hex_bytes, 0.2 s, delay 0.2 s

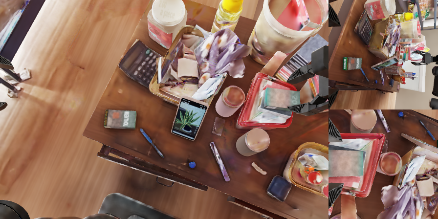R 327 666 231, -42 91 5, 12 0 99, 67. L -372 646 247, 94 34 -2, -2 0 -100, 94. Camera 851, 0 96 28, 100 0 0

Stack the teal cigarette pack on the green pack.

7DA80684B80080080045D800800800800800800000
